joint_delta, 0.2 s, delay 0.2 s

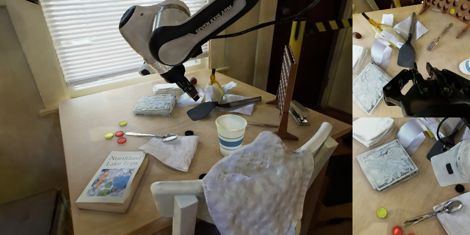R joints 26 56 0 -61 -30 94 -33, 664 186 126, -8 -59 -80, -94 32 -14, 32. Camera 171 734 439, 64 -60 -48, -71 -70 -8

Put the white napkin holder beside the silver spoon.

R562644461700402467345496
